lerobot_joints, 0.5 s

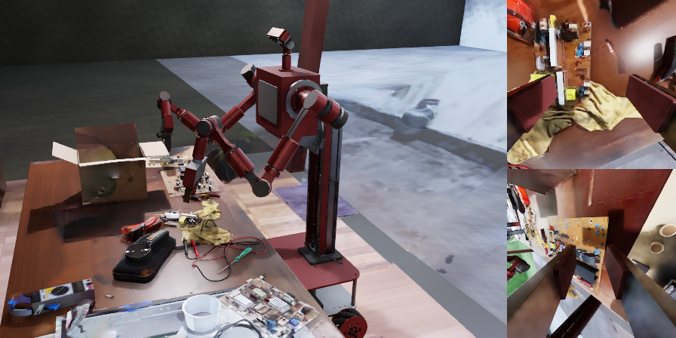R joints 140 -88 -61 -82 27 133 0, 535 -289 108, 11 64 -76, 0 -77 -64, 32. L joints -125 -89 122 -108 -22 121 -13, 570 286 87, 21 -12 -97, -51 -86 0, 75. Torso joints 565. Base. Head 0 47. Camera 972 2049 851, -33 -88 -34, -93 36 0
{"right_j1.pos": 139.6, "right_j2.pos": -88.1, "right_j3.pos": -61.3, "right_j4.pos": -82.0, "right_j5.pos": 27.0, "right_j6.pos": 132.8, "right_j7.pos": 0.2, "right_grip.pos": 35, "left_j1.pos": -124.6, "left_j2.pos": -88.8, "left_j3.pos": 122.2, "left_j4.pos": -108.3, "left_j5.pos": -22.1, "left_j6.pos": 121.4, "left_j7.pos": -12.6, "left_grip.pos": 81, "t1.pos": 565.0, "forward.pos": 0.0, "left.pos": 0.0, "turn_left.pos": 0.0, "pan.pos": 0.0, "tilt.pos": 47.0}

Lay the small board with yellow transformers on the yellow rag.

{"right_j1.pos": 139.6, "right_j2.pos": -88.1, "right_j3.pos": -61.3, "right_j4.pos": -82.0, "right_j5.pos": 27.0, "right_j6.pos": 132.8, "right_j7.pos": 0.2, "right_grip.pos": 34, "left_j1.pos": -126.1, "left_j2.pos": -82.1, "left_j3.pos": 116.7, "left_j4.pos": -100.6, "left_j5.pos": -26.4, "left_j6.pos": 112.6, "left_j7.pos": -2.2, "left_grip.pos": 81, "t1.pos": 565.0, "forward.pos": 0.0, "left.pos": 0.0, "turn_left.pos": 0.1, "pan.pos": 0.0, "tilt.pos": 46.9}
